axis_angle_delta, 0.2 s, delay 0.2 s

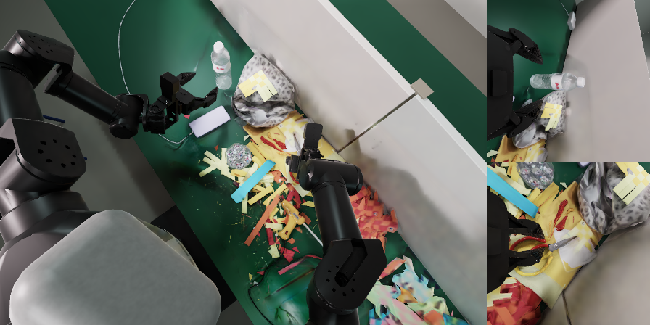R 525 61 33, 24 24 -94, 71 -71 0, 26. L 418 467 138, 88 31 -35, 34 -94 1, 92. Camera 233 -11 940, 14 19 -97, 81 -58 0

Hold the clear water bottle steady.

right position: -0.6 -0.1 2.6; rotation: 0.90 0.35 0.25 0.6; gripper: 4.3
left position: 0.0 0.0 0.0; gripper: 9.2
